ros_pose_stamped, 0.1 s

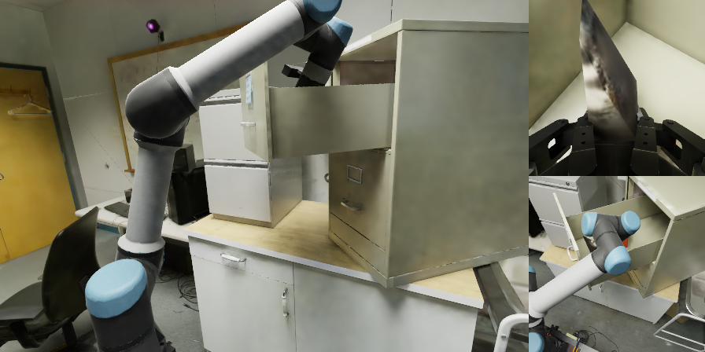R 500 -181 522, 6 54 -84, 99 -13 -1, 34. Camera -228 -553 563, 81 53 -23, 54 -84 -6
pose: {position: {x: 0.4999, y: -0.1812, z: 0.5225}, orientation: {x: -0.721, y: -0.631, z: -0.212, w: 0.191}}
gripper: {position: 0.0344}

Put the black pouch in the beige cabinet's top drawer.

pose: {position: {x: 0.4992, y: -0.1806, z: 0.5205}, orientation: {x: -0.721, y: -0.632, z: -0.213, w: 0.189}}
gripper: {position: 0.0000}
